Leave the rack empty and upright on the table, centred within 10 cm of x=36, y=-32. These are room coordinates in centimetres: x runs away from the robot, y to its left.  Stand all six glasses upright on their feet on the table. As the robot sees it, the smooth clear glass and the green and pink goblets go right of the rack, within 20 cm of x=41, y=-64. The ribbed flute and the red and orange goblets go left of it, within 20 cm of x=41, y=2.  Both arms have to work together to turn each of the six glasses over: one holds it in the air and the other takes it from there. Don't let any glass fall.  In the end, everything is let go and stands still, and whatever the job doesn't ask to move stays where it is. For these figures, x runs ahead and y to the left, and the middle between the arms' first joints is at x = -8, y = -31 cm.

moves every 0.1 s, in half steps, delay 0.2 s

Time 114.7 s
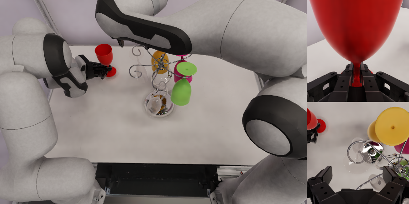C560 R483642392505599510598496483085e561574298 L439723436569544558565498424010e421597340

R497500506 L495496509
R498500504 L495496509
L495498507
L496498504
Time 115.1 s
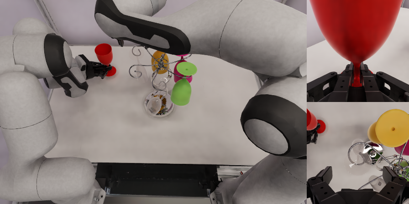C560 R483642393506599510598496483085e560574298 L439723437568543559566499425010e421597341

R502498496
R504498496
R504498496
R502500496
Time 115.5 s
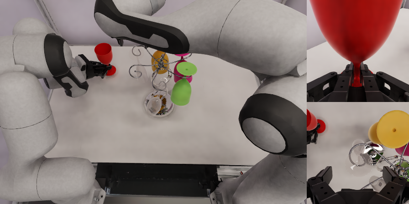C560 R482642394506599510598496482085e560574299 L439723438568542560566500425010e421597341

hold
hold
hold
hold
hold
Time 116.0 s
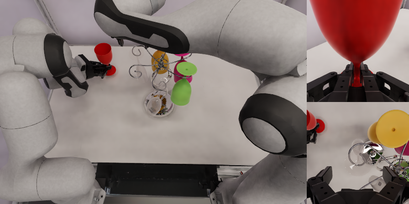C560 R482642394506599510598496482085e560574299 L438723438568542560566500425010e421597341

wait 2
R502510498 L502504498
R502520500 L502510498
R504532500502498500500 L502518498
R504542502 L500522500
R502538504 L500520502
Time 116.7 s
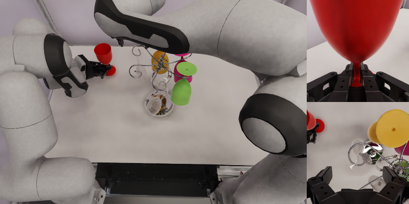C560 R483642393506599510598495482085e560574299 L438723438568542560566500425010e420598341

R502536504 L500520502
R503532506 L500520502
R503528508 L500516502
R503528508 L500514502
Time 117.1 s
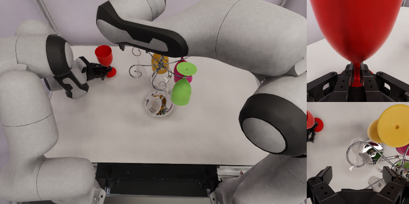C560 R483647393507599509598495483085e560574299 L438726438568542560566500425010e420599342

R503526510 L500510502
R503528510 L500512502
R503526512 L500512500
R503524512 L500512500
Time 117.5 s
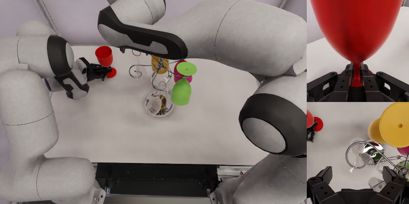C560 R483650393507599509598495483085e560574299 L438728438568541560566500425010e420601343

R503518512 L500512498
R503514512 L500512498
R503512512 L500512498
R503510512 L500512498
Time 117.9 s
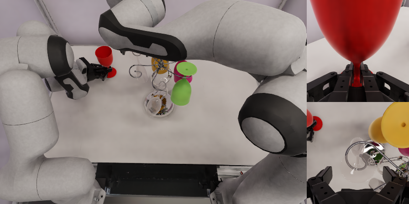C560 R483652393507599509599495484085e560574299 L438728438568541560566500425010e420601343

R505510510 L500512498
R505506506 L500512498
R502504502 L500512498
L500512498
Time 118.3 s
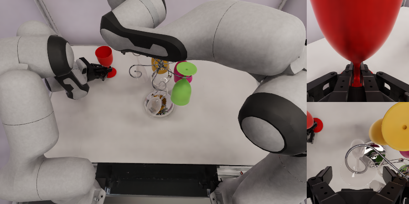C560 R483653394506599511599496483085e560574299 L438728438568541560566500425010e420601343

L500512498
L500512498
L500512498
L500512498
L500512498
L500512498
L500512498
L500512498
R500498498500498500460 L500512498498500502537
R500498500500498500460 L500512498498500502537
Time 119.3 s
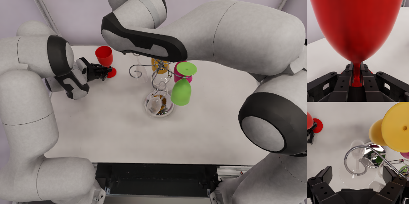C560 R484653394506599511599496483085e560574299 L438728438568541561566500425010e420601344

R500498500500498500460 L500512498498500502537
R502498500500498500460 L500508500498500502525
R502498500500500500460 L498498504498500502513
R502498500500500500460 L498490504
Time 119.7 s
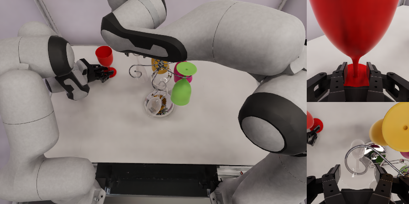C560 R483653394506599511599496484056e560574299 L439730437568542560566500425040e420602344

R502498500500500500460 L500488502
L502490500
L502490496
L502490496
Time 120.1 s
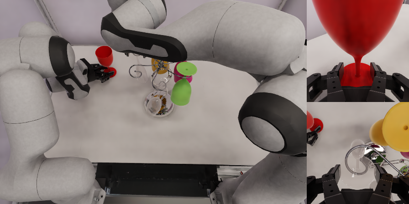C560 R483653394506599511599496484056e560574299 L438730438568542560566501425047e420602345

L501490494
L501492494
L501494494
L501496492
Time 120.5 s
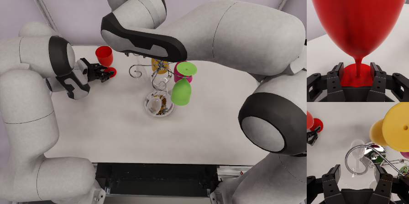C560 R483653394506599511599496484056e560574299 L438730439568542560566501425047e420602345

L494492482
L486488475
R500492500498498500490 L466476461498500498500
R500486502 L447462449
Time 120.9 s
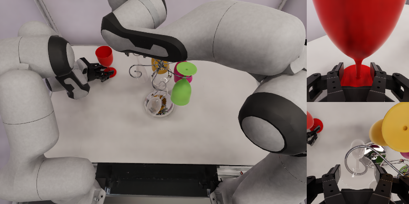C560 R483653394506599511599496484056e560574299 L438729438567542560567500425047e420601344

R500474504496498502490 L443440449491498487500
R498466504494498505490 L447418451486494475500
R498468502494498505490 L467426465486494477500
R492470503493498507490 L479424472483492473500
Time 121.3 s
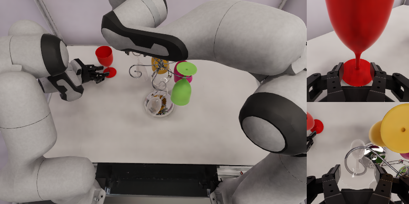C560 R484651395506599512599496483056e560574299 L432725433568543560567496426047e418597340

R488476501489498509490 L490430477481494472500
R486480499487498511490 L496438480482494474500
R486486503487498511490 L492444483484496475500
R486490505487496511490 L490452483486496479500
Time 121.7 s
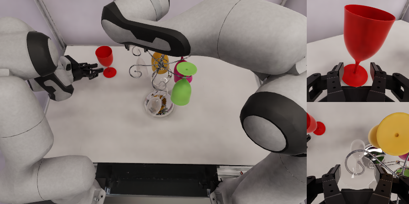C560 R484647396504599511599498484056e561574299 L428714430570541559570481431047e416590333

R484496505487496509490 L490458483488496481500
R484498505489496509490 L493466485490498483500
R483500508489498507490 L495470486493498485500
R483502508491498507490 L495476488495500486500
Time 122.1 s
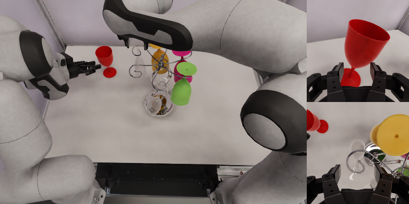C560 R484645397500600508599501484056e561574299 L427707428571539559570469436047e415587329

R483504510489498507490 L495478488495500488500
R481506514489498509490 L495476488495500488500
R481508516489498509490 L493476491495500488500
R481508516489498507490 L495478490497500490500
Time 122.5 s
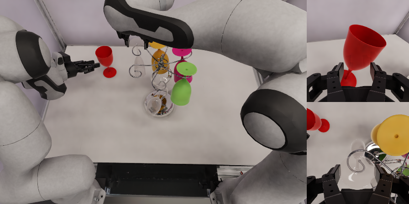C560 R484644397498600507599503484056e561574300 L426704427572537559569463438047e415585328

R481510514490498505490 L495484492497502494500
R481508510492498505490 L497490492
R483508508492498505490 L497494492
R482508506492496505490 L497494492
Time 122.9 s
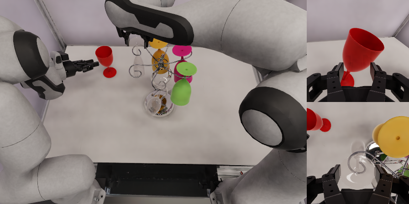C560 R484644398496600505599504484056e561574301 L426702427573536558569460440047e415585326

R482508506492496505490 L497496494
R485508507492498503490 L497496494
R489506507 L498496496
R492502505
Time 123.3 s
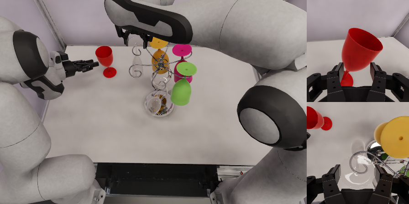C560 R483645398495600503599505485056e560575302 L426702427573536558568459439047e415584326

hold
hold
R504496496
R504498496
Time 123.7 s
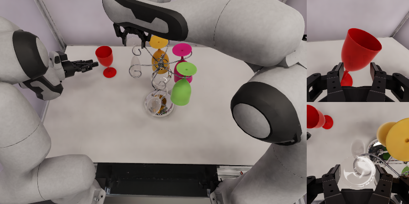C560 R481646400495600501599505485056e559576304 L425701426574535557567459439047e415584326

R504498496
R503498494
R503498494
R501498494
R501498494
R503498494
R504498496
R504498496
R504500496
R504502496
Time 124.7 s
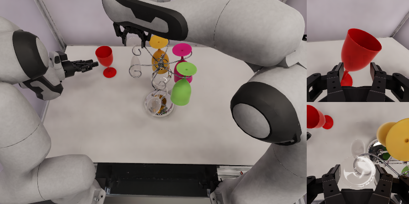C560 R481645400495600501599505485056e559576304 L425701426574535557567459439047e415584326

R504502496
R502502498
hold
hold
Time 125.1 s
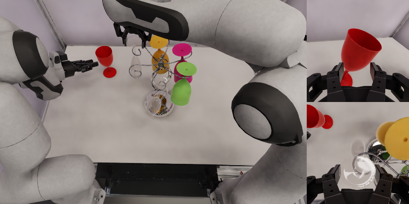C560 R482645399495600501599505485056e559576304 L425701426574535557567459439047e415584326

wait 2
R501500506 L502494498496498496500
R503500508 L503486494491498491500
R505500512 L507470483480496482500
R507500515 L510454475471494473500
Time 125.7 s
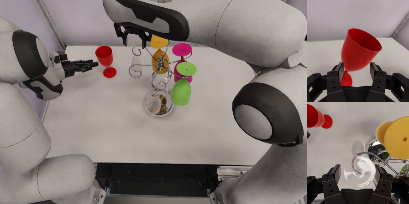C560 R482645399495600501599505485056e559576303 L425701426574535557567457440047e415584326

R507500515 L509442469465492467500
R505500514 L511434465463492465500
R503500512 L511434463461492465500
R503500512 L511434463461492465500
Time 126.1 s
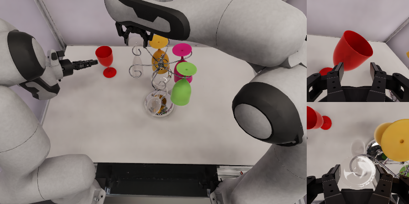C560 R484645400495600501599505485056e559576303 L427695423577534554562440449047e415582322

R503500512 L511436463458492464500
R505500512 L511438463458492464500
R507500511 L509438465458492464500
R507500511 L509440465460492463500
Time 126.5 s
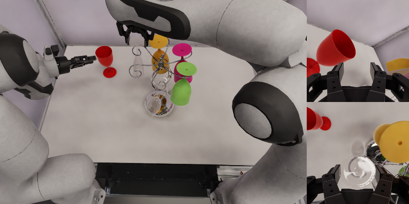C560 R484645401495600501599505485056e560576304 L429685418581530550550420467047e415578315

R507500509 L509438465460492463500
R507500507 L509438465461492465500
R509500507 L509438465459490466500
R511500505 L509436465459490466500
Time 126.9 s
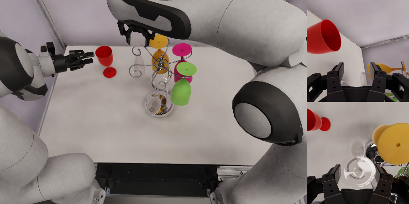C560 R485645401495600501599505485056e560576304 L431676413585525546534407488047e416575309

R512500503 L509436465460490463500
R516498499 L509434463460492463500
R519496490 L509436463460492463500
R523494484 L507440467463492465500
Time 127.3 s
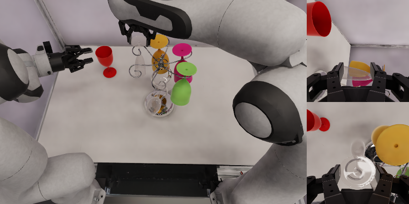C560 R486645401496600501599505485056e560576303 L433667408587519545516402511047e417572302

R519496484 L504456476474494476500
R522496480 L500466482480494482500
R522498478 L499474486485494485500
R519500484 L497480492491496489500
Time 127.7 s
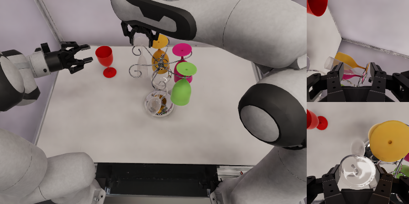C560 R489645399496600501599504485056e562574301 L435659403588514545500404529047e418570295

R519502484 L496486496495496492500
R517502486 L496490500
R515502487 L494492503
R513500489 L494492505
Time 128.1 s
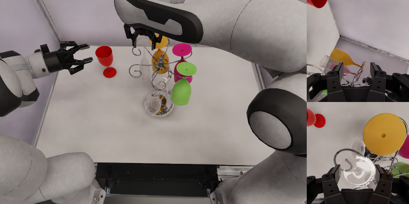C560 R491644396496600501599504485056e564573298 L435657401589512545495406535047e419570293

R513500489 L494492505
R513500491 L494492505
R511500493 L496494504
R508500497 L499494506
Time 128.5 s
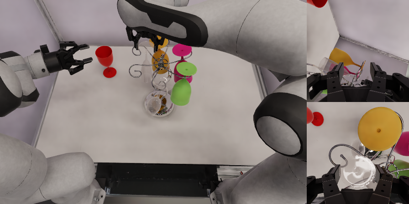C560 R493645393496600501599504485056e566572295 L435657401589512545495407535047e419570292

R504498502 L501496506
R502498504 L500498504
R501498506 L502500504
R501500506
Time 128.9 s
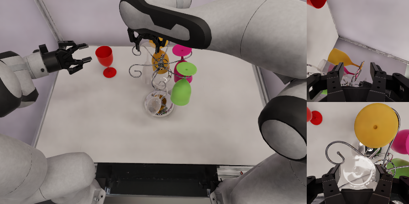C560 R494644392496600501599504485056e567571294 L434656401588511546494406535047e419570292

hold
hold
R496500496
R496500496
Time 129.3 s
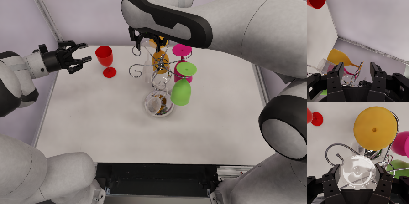C560 R495644393495600501599505485056e567571294 L434656402588511546493406535047e419570292

hold
hold
hold
hold
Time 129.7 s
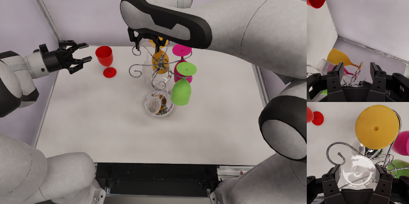C560 R494644392495600501599505486056e567571294 L435656402588511546493406535047e419570292

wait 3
R493500495
R487500487
R478500480
R469498473
R463498471 L500500498494502499500
R459498470 L500498496487502493500
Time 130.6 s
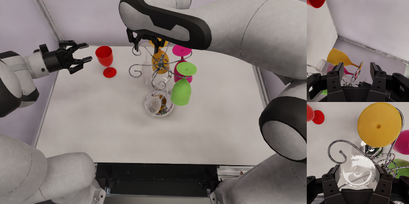C560 R493645391495600501599505486056e567571293 L435656402588511546493406535047e419570292

R451500474 L501492490477504486500
R446500479 L505486486466506479500
R440500498 L506482479460508476500
R433502516 L506482475455510474500
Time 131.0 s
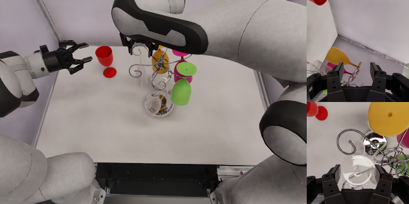C560 R487644387494600501599506487056e566571293 L435656401588510546489410541047e419570292

R424502543 L506480473455512474500
R416506564 L503480472455512474500
R404504573498502504490 L503480472455512474500
R398502572497502510490 L504480474453512474500
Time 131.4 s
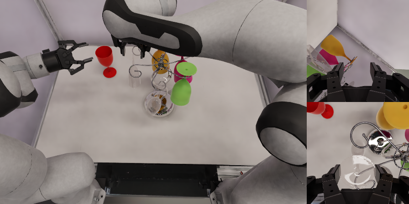C560 R480643386493600502599508487056e564572294 L436653399590506542477423560047e418570292

R421502555497502508490 L500486478468510483500
R425492535494500521490 L500486478468512483500
R425482519493498533490 L500484474464512481500
R427472511494496541490 L501482472458512478500
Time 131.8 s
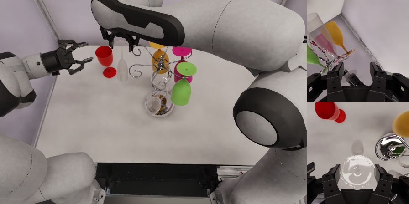C560 R469643393487599502598513486056e558576302 L437651397592502539470441575047e418570292

R433470510496494545490 L499482472456512476500
R448478507497494536490 L510480473456512476500
R464488503496496526490 L520478474456512476500
R482498498497496514490 L537480483466510481500
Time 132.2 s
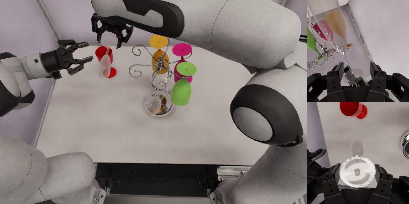C560 R458638394466594499593534486056e558576304 L439648395593498536466462586047e418570292

R489500495499496506490 L549482491479508488500
R494502497 L548482496489506493500
R496502496 L546482500496504496500
R498502496 L538482501
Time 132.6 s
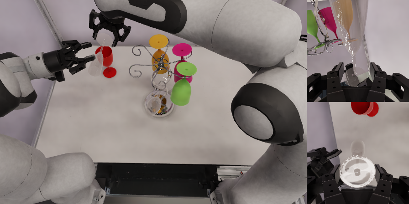C560 R455636395458591497590541486056e558576304 L443646394594495533467479592047e418570292

R498502498 L532484501
R498504498 L528486501
L522488498
L520490498
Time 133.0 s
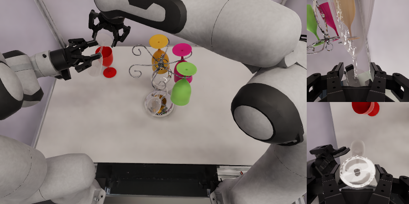C560 R455636395458591497590542487056e558576304 L448645395595493531468481593047e419569292

L520490498
L520490500
L522488500
L518490498
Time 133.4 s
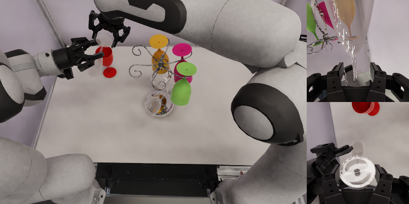C560 R455637394458591497590542488056e558576304 L451644395595493532468481593047e420569291

L512490497
L508492495
L506492495
L505492493
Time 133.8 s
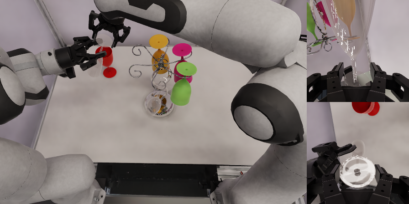C560 R455637394458591497590542488056e558576304 L452644396595493531468481593047e421569290

L505492493
L504492496
L502494496
L500496498
hold
